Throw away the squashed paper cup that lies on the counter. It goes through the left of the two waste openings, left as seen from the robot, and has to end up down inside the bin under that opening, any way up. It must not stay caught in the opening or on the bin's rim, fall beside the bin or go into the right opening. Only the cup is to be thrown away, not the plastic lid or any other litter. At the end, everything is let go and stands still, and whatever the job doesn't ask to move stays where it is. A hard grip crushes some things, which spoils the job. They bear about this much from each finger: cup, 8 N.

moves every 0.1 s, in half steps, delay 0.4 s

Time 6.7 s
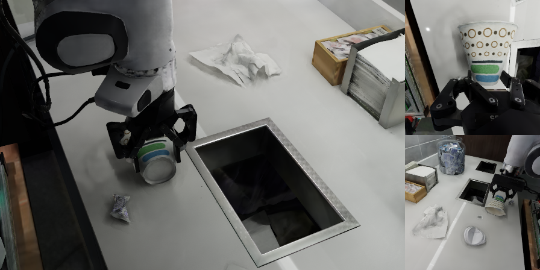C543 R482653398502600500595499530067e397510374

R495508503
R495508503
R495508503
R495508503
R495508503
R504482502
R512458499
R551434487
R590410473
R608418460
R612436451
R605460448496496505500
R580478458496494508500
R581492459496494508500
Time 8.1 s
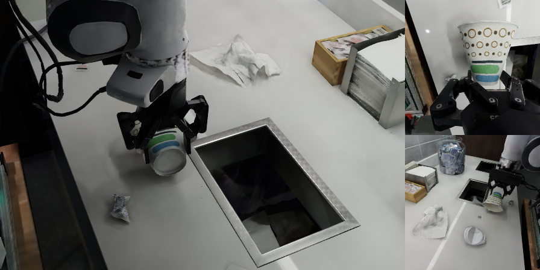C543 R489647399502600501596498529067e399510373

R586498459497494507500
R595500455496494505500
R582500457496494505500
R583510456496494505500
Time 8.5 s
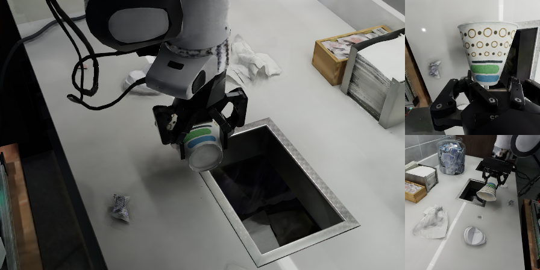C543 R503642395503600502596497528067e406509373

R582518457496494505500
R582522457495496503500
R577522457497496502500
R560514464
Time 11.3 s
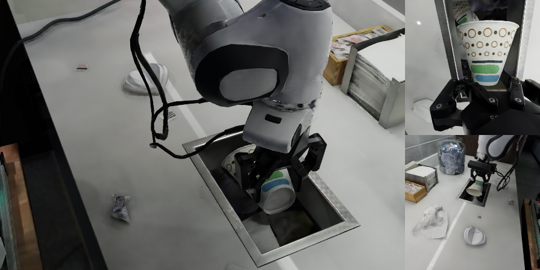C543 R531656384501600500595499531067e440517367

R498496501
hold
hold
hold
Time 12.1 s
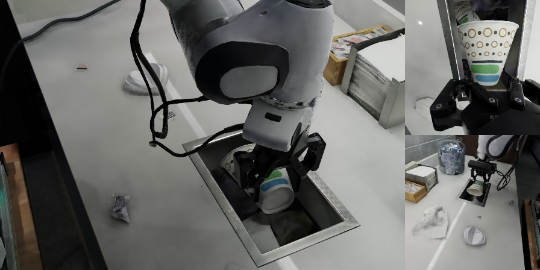C543 R530656384500600499595500531067e439517367

hold
R497498499503500501521
R497496499503500501521
R497478499503500501518
R498462501501500502509
R498428504
R499398506
R503378508
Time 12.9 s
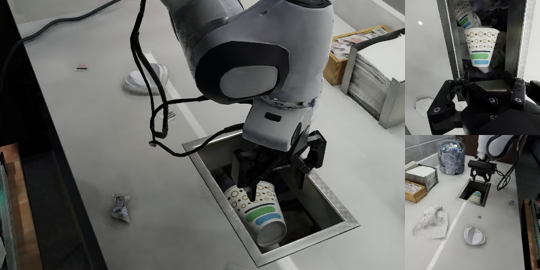C543 R530655384500600499595500531083e439517367

R501370509
R501390509506498498500
R500416510506496498500
R501454512507496500500
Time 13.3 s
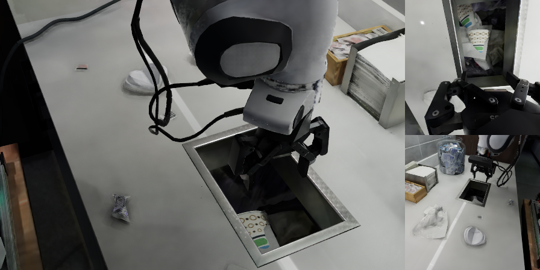C543 R530646383499600498595502530088e433515368

R501480512507496500500
R503496512508496502500
R506502513508496502500
R506502513507496503500
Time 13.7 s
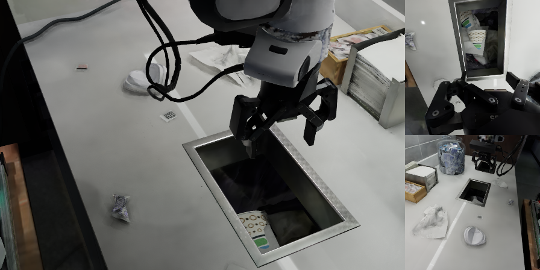C543 R530630383500600497596501529088e424512369

R506502513507496503500
R507502510506498501500
R507502507
R508502504
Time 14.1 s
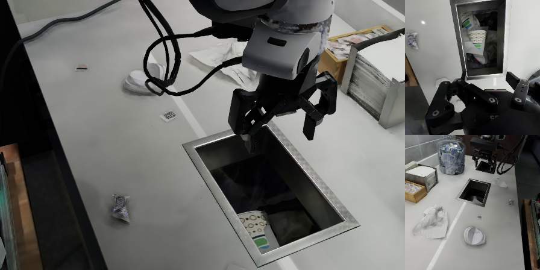C543 R529628383500600497596501530088e422511369

R506504501
R504504499
hold
hold
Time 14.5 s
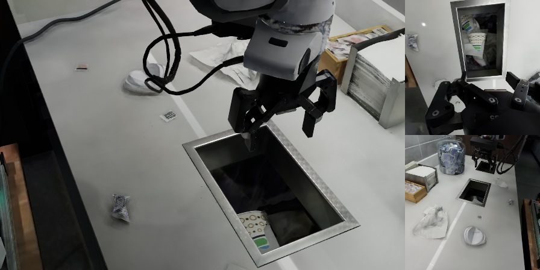C543 R529628384500600500595500531088e422511369

hold
hold
hold
hold
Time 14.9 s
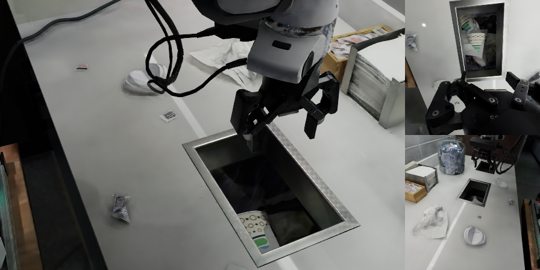C543 R530629384499600500595501531088e423511369

hold
hold
hold
hold
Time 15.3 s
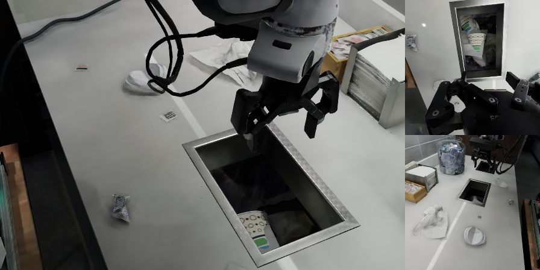C543 R530629384499600500595501531088e423511369

hold
hold
hold
hold
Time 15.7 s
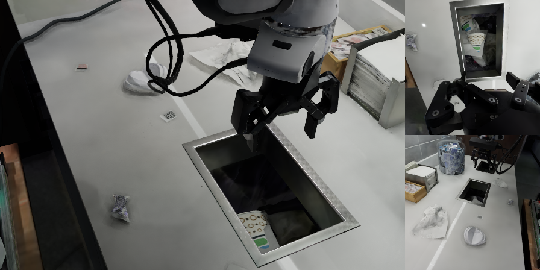C543 R530629384499600500595501531088e423511369

hold
hold
hold
hold
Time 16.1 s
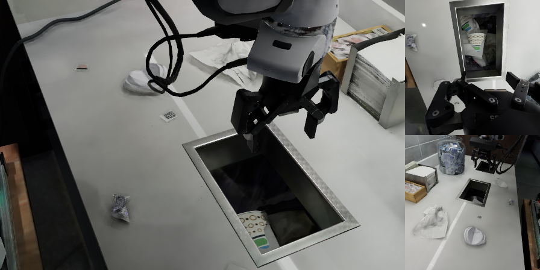C543 R530629384499600500595501531088e423511369

done
